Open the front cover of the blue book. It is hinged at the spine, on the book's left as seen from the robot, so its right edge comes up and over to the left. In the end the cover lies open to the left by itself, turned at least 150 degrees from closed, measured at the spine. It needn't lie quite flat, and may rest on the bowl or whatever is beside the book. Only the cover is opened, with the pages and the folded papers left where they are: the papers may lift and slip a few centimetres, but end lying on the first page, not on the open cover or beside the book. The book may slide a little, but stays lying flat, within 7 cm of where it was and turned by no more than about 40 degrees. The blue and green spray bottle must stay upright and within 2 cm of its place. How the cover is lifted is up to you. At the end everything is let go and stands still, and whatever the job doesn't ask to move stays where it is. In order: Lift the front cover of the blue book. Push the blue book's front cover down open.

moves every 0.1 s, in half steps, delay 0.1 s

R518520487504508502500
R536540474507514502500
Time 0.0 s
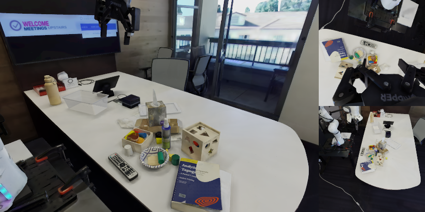C525 R465513392478597504413478545087e379446324

R548554467510520503500
R555566463512524503495
R556568464515524504495
R558570465516524505500
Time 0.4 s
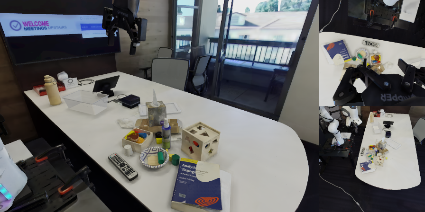C525 R471520387477597509418476553084e381446324

R546552474515518504500
R546552474515518504500
R550554473514518502500
R556562472517520503500
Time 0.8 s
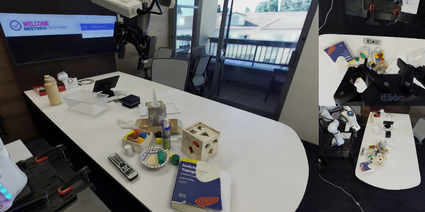C525 R478529381477596517425471560082e383446325

R548554475514516502500
R550558473514518502495
R554560473514520502495
R559564469514522502500
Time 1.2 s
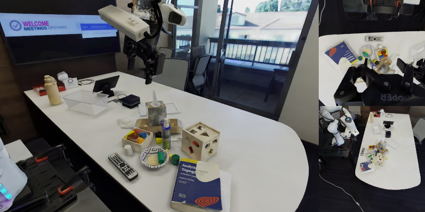C525 R485538377477594525432466566079e388445328

R550554473511516502500
R552558469511518502500
R556560472513518501500
R562566467514522502500
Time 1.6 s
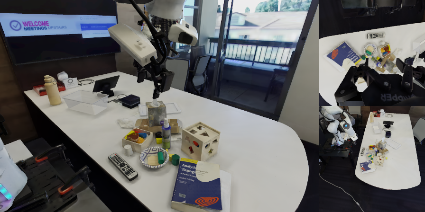C525 R491546372478592532440461570077e393446332

R555556470511518502500
R558558468511518502495
R564558468510518500495
R571562465512520499500
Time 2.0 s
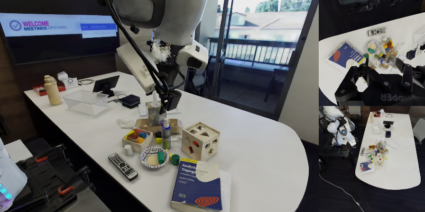C525 R497555367480589540449456574074e400447336

R562554470509516499500
R565558467510518500500
R568560468510518500500
R573566464511520502500
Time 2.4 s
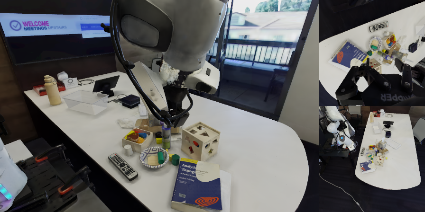C525 R504564363484587547458451576072e409450342

R564556468508516501500
R564560468508516501494
R563562471511518502494
R568566471514520502500
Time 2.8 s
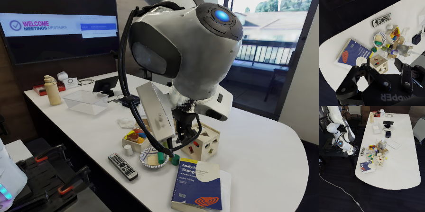C525 R511573358488585552467447578068e419455346

R557554476511514502500
R557558476512514503500
R561560478514516502500
R565566477515518504500
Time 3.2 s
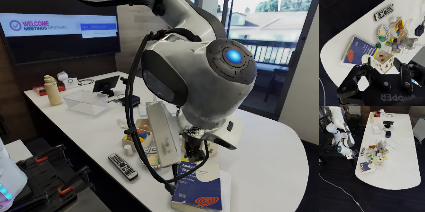C525 R518583353493582556476444579066e428461349

R556556479514514502500
R556560479514516502500
R559562479514518502500
R563568478517520503500
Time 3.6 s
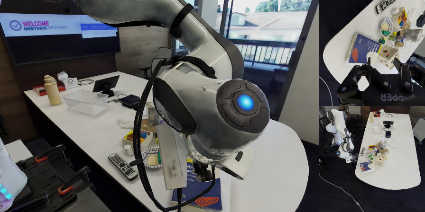C525 R525593349498579561485440578066e437469348

R556556482516514501500
R556562482516516501500
R560564481516518501500
R564570483517520503500
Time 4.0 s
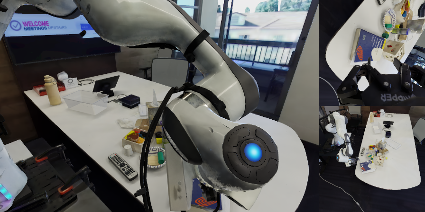C525 R531602346503576565494435576066e445478346

R554558486516516501500
R555564487514516502500
R558566488517520503500
R561570488517522503500
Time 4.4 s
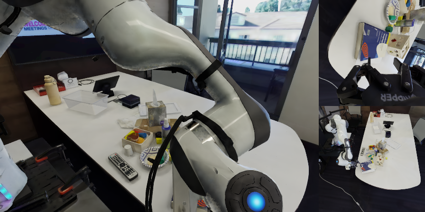C525 R537613343508573568501432573066e451487343

R555562490515520504500
R549558492514518502500
R546550496512516503500
R543542498511514502500
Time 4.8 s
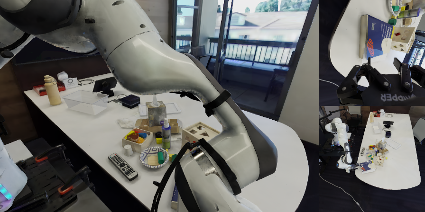C525 R541623341514569571509428569066e456496340

R539534499511514502500
R536528498508512501500
R533522498508510501500
R530518498507510500500
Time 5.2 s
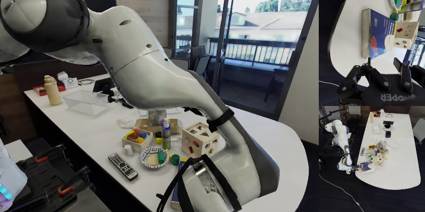C525 R544629341516567572513426566066e458502338

R530516498507510500500
R528514497507510500500
R528516497506510501500
R526512498506508501500
